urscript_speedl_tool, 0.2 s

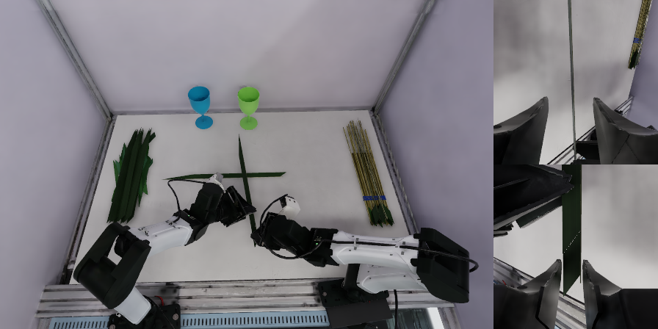R 31 889 324, -52 62 59, 80 59 8, 21. L -7 897 402, 61 59 53, 64 -76 11, 46. Camera 985, -1 84 55, 100 1 0

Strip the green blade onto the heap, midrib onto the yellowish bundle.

speedl(in_tool([-0.004, 0.000, 0.004, 0.00, 0.01, -0.02]), a=5) # right
rq_move(210) # right
speedl(in_tool([-0.002, 0.001, 0.000, 0.02, 0.01, -0.03]), a=5) # left
rq_move(148) # left
